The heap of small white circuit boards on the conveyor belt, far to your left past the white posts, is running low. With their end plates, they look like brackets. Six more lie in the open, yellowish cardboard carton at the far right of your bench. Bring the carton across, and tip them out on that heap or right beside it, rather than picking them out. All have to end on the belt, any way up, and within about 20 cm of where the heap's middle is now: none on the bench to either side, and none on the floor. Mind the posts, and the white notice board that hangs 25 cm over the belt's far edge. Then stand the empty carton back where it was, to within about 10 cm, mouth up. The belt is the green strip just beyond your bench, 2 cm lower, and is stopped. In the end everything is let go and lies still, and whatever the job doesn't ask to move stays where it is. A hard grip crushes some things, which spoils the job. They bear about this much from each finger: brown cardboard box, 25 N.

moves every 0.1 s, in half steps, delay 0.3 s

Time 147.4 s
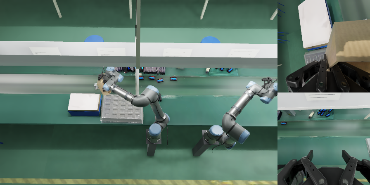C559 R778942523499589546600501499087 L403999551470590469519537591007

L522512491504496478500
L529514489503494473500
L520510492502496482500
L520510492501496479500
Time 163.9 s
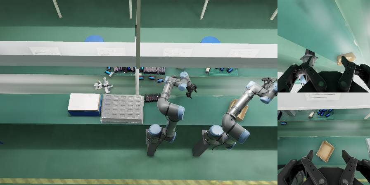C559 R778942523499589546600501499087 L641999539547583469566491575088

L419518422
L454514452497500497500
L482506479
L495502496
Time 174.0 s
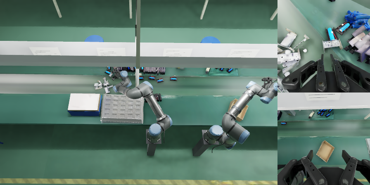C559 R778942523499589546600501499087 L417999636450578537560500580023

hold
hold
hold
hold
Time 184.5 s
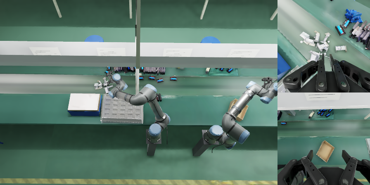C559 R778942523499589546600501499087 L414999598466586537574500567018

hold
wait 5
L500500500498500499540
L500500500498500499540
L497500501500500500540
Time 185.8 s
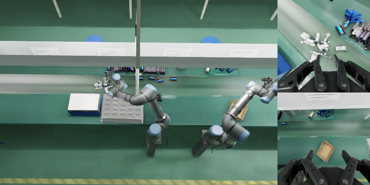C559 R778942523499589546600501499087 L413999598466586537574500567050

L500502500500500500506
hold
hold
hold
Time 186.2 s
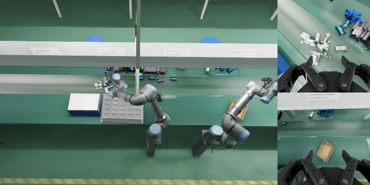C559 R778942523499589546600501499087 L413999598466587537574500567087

hold
hold
hold
hold
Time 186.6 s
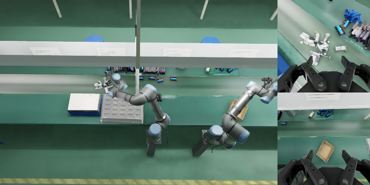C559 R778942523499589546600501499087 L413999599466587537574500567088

hold
hold
hold
hold
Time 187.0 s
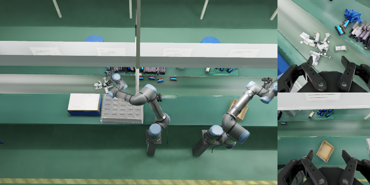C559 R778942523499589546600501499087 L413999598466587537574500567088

hold
hold
hold
hold
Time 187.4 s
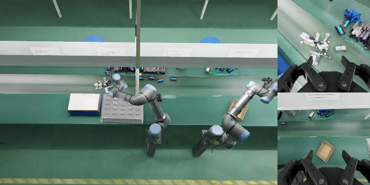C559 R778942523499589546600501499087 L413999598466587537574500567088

hold
hold
hold
hold
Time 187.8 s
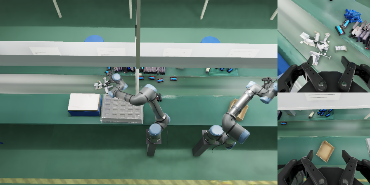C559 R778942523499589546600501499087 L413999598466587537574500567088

done
